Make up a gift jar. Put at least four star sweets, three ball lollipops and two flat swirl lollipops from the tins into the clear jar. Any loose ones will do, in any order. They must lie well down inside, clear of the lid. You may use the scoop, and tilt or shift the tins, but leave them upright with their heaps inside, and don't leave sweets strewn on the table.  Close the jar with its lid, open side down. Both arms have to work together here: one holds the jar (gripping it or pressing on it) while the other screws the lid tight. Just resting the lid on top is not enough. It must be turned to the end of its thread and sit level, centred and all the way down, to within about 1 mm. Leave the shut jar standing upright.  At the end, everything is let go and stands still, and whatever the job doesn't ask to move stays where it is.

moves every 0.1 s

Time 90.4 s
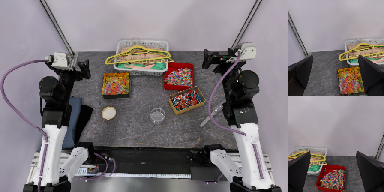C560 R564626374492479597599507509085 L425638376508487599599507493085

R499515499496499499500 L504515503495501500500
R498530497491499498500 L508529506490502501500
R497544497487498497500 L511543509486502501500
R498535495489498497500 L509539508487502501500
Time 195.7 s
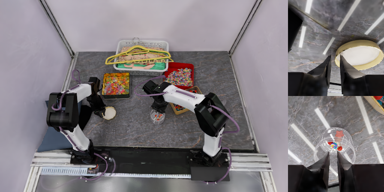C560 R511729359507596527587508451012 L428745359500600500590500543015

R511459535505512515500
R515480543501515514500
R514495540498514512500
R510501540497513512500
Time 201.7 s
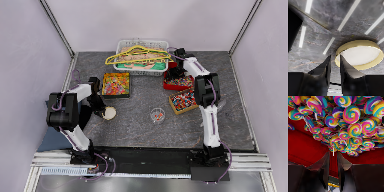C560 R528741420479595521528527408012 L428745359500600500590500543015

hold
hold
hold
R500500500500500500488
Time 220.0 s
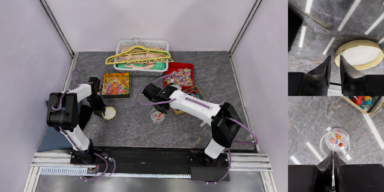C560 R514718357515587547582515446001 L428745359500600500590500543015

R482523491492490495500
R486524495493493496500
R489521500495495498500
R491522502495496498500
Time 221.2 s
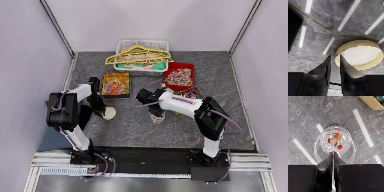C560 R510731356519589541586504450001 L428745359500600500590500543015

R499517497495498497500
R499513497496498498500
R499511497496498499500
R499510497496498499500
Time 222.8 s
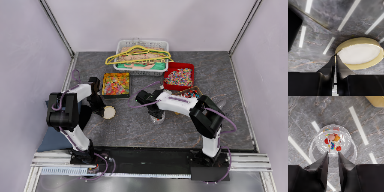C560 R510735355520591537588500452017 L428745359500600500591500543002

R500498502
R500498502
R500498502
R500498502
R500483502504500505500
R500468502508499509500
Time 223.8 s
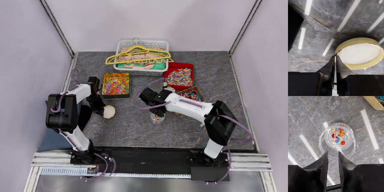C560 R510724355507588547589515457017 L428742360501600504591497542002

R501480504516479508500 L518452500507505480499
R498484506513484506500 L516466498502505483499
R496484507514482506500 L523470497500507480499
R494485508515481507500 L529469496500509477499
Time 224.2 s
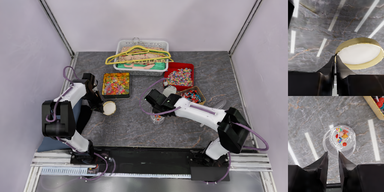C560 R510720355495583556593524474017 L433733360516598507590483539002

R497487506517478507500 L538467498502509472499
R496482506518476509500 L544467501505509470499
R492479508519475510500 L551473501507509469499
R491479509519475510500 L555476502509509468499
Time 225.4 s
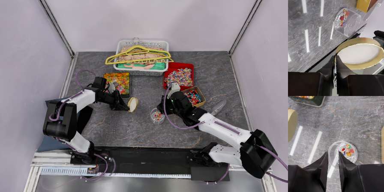C560 R511712359444552565583537541017 L473722359580559508557420518002

R488472501522471512500 L557475507510508464499
R488471499523470512500 L556474507510508464499
R488470497524470512500 L555471506512509464499
R489470496524470512500 L554467506513509464499
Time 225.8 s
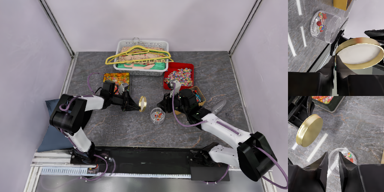C560 R511708360428539558569536562017 L488722360593536506535407514002

R490475494520476510500 L539467505513508471499
R490478494519477509500 L538467502513508472499
R491482493517479508500 L535468499513508473499
R494486494516480507500 L531470497512507475499
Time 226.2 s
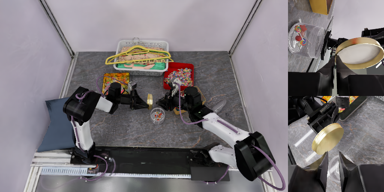C560 R509704361417527549556532577017 L499719362599516504515402510002

R495489494514483506500 L521471497512506480499
R495486493516481507500 L512470498512504485499
R496485493518478508500 L505470500512503489499
R497483494520475509500 L503477500510503492499
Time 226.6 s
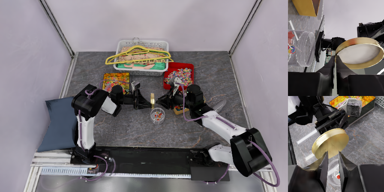C560 R509702361410520540544528585017 L503716362600505503505400506002

R497482493522473509500 L502483498508503494499
R496479490523472509500 L502486498507503495499
R496475490524472510500 L502489498506502496499
R496473491523477509500 L501494498504502498499
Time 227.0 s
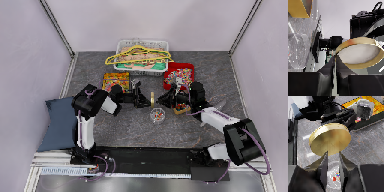C560 R509701361403511523525521595017 L503712362600500501500400501002

R497471493523477510500 L501498498
R498472493523477509500
R499476495521480508500
R500481494517485506500
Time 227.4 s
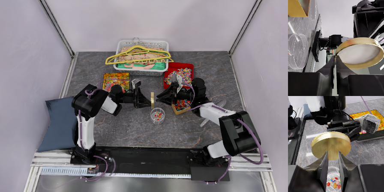C560 R508697361400503508509510599017 L503712361600500500500400500002

R501485492514489504500
R501487493511493503500
R502489496510495503500
R502490497509496503500
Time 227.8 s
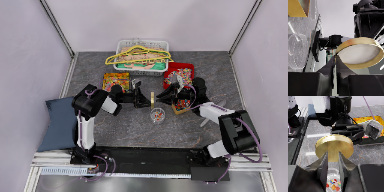C560 R508695360400501503503505600017 L503712361600500500500400500002

R502491498508497502500
R501495498505498501500
R500498499
hold
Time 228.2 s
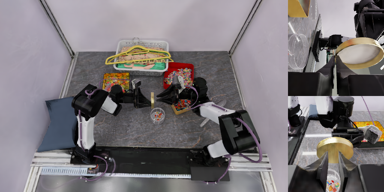C560 R508694359400499500500499600017 L503712361600500500500400499002

hold
hold
hold
hold
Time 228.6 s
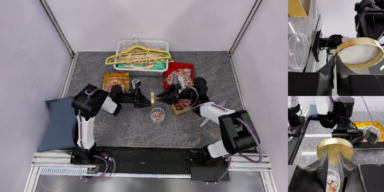C560 R508694360400499500500499600017 L503712361600500500500400500002

R500500500499501500540
R500500500499501500540
R500500500499500500540
R500500500499500500530
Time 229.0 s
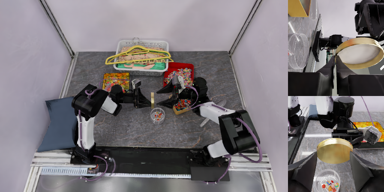C560 R508694360400499500500499600066 L503712361600500500500400500002

R500500500499500500525
R500500500499500500513
hold
hold
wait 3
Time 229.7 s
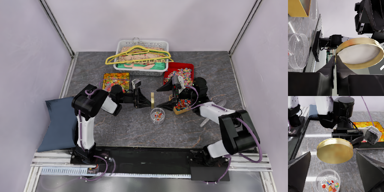C560 R508694359400499500500499600084 L503712361600500500500400500002

hold
hold
R494501501500499499500
R489501502500498499500
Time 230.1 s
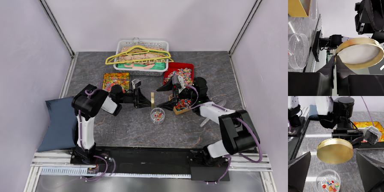C560 R508693360400499500500499600084 L503712361600500500500400500002

R487502502500497499500
R486507501
R486512500498498498500
R487513500
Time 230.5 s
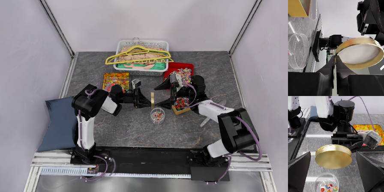C560 R505692360400499498498499600084 L503712361600500500500400500002

R489511501
R492513501
R494516501
R495517500
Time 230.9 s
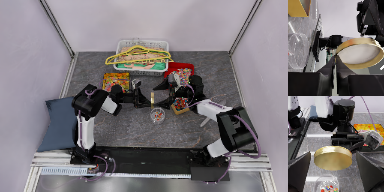C560 R504693361400499498498500600084 L503712361600500500500400500002

R496514500
R496512499
R496511498
R496511498
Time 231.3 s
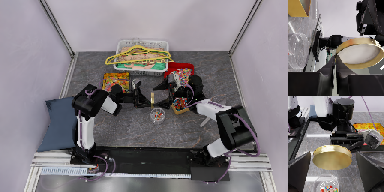C560 R504694361400499498498500600084 L503712361600500500500400500002

R496511498
R496511498
R497510497
R499508498
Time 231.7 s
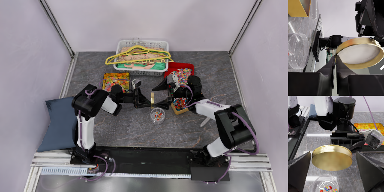C560 R503695361400500497497499600084 L503712361600500500500400500002

R500506498
R501505499
R501505499
R501503499
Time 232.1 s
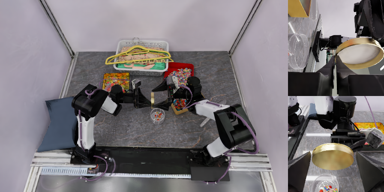C560 R503697361400500498498499600084 L503712361600500500500400500002

hold
hold
hold
hold
R500499500499500500485
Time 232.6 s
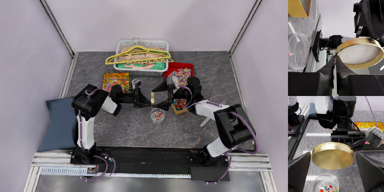C560 R503697361400500498498499600083 L503712361600500501500400500002

R500499500499500500485
R500499500499500500488
R500499500499500500489
R500499500499500500489
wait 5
L500499500500500500540
L500499500500500500540
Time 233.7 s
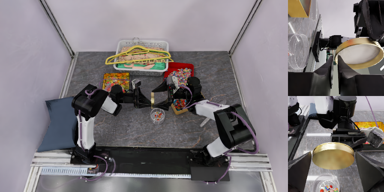C560 R503697360400500498498500600082 L503712361600500501500400500023

L500499500500500500540
L500500500500500500540
L500499500500500500540
L500499500500500500529
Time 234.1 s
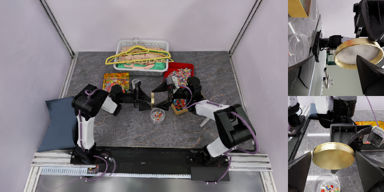C560 R503697360400500498498501600082 L503712361600500501500400500080

L500500500500500500507
hold
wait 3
L488500499501499501500
L476501498503498502500
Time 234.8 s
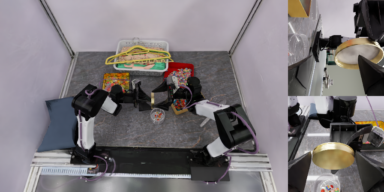C560 R503697360400500498498501600082 L503713361600500500500400500084

R510499501500502495490 L477503495507494507500
R520499502498504489490 L482503493512490511500
R526500502496506483490 L494502491517488514500
R529501503496508479490 L500507492518486516500
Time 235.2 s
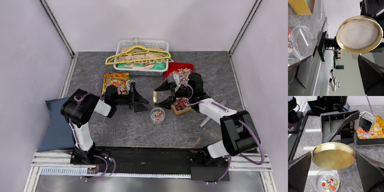C560 R507694362400508502502500600082 L498711358599507508508401489084

R524514500492508476490 L504517493516484518500
R519527496488508474490 L504523495514482520500
R514532495486509473490 L502524496514481520500
R510530495487508473490 L501521498516480520500
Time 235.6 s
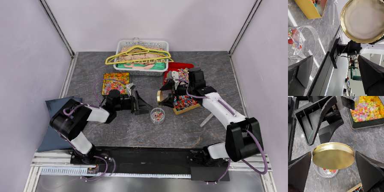C560 R512697363405530509512507599082 L501713353596519522524406476084

R505526496489508473490 L499519500517480520500
R501526497490508473490 L499518501517480520500
R501527498490509473490 L497518502517479520500
R502527500490509473490 L496518502516479520500
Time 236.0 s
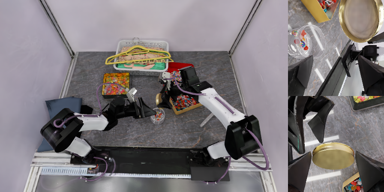C560 R511702362416553512520510597082 L504716349588528537542416465084

R502525502490510473490 L495518502516478521500
R502523503489511473490 L494517504517478521500
R502522501489511474490 L492516505517477521500
R503521500490512474490 L491515506518477520500
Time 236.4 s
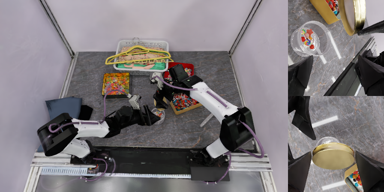C560 R509707363432572512530511595082 L506719345577535553560430460084

R503521500490512474490 L490513507518476520500
R503520500490512474490 L491510508519476519500
R503520500490512474490 L492510509519476519500
R504520499490512474490 L493509511520476519500
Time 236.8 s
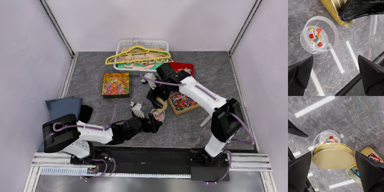C560 R508711364451587511540510591082 L507724341562537569575449459084

R505520498490512473490 L494509511520476519500
R505519498491512473490 L494508511520477518500
R506514497493510480490 L494511511520477518500
R508510495495507486490 L494513511521477517500
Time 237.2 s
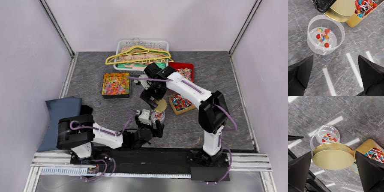C560 R507716365472596508549507587082 L508729341545534582588470464084

R510505494496505492490 L494517513520478516500
R506501496498503496490 L495517514519480513500
R502501498498502498490 L495513514517482510500
L495503512513486505500
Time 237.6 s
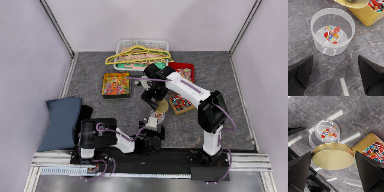C560 R509716364476597507551507586082 L509738342529526592596489472084

L497499510511488504500
R500502499 L497498509510489503500
R500503499 L498502508509490504500
R500502499 L496507506508491505500
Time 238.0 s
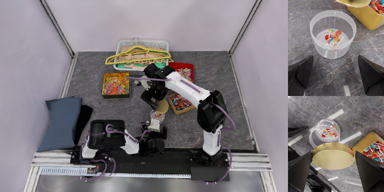C560 R509716363477597506552507585082 L510739344523520595597494478084

L495506505507492505500
L497504505507492504500
L497504505507492504500
L497503504506493504500
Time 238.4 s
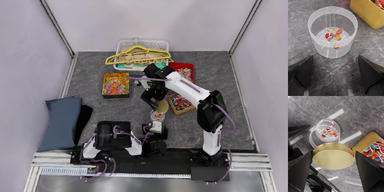C560 R509716363477597506552507585082 L510742344519517597598498481084

L495502504505494503500
L495499503504495503500
L495497503504495502500
L495498503503495502500
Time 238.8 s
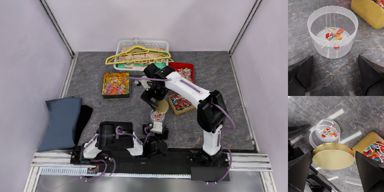C560 R509716363477597506552507585082 L510742345518516597598499482084

L495499503503496502500
L495500502503496502500
L495500502502497502500
L496500501502497501500
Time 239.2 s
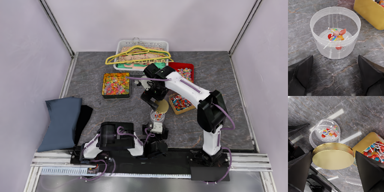C560 R509716363477597506552507585082 L509742345515514598599501485084

L498499501
hold
hold
hold
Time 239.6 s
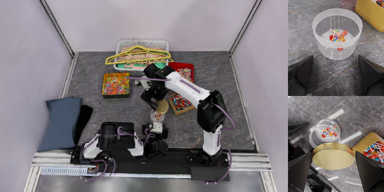C560 R509716363477597506552507585082 L509742345513513598599501486084

hold
L502499506
L503499512
L504499516
L505499518
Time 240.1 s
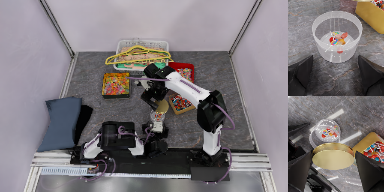C560 R509716363477597506552507585082 L509741347512512599599501487084

L506499517
L506500514498503500500
L507500512498503500500
L506501511498503500500
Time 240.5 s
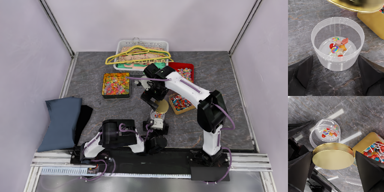C560 R509716363477597506552507585082 L509741351512512599599502488084

L506501512499503499500
L506502512499503499500
L505502510499503499500
L505501507499503499500
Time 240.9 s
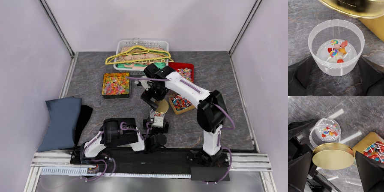C560 R509716363477597506552507585082 L510741353512512599599502488084

L505499505499503499500
L505500503498503499500
L504501503498503499500
L504501503498503499500
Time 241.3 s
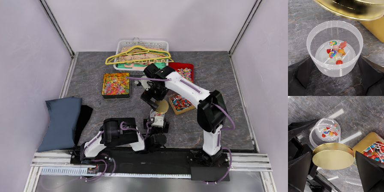C560 R509716363477597506552507585082 L510741354513512598599502487084

L503500503
L502500502
hold
hold
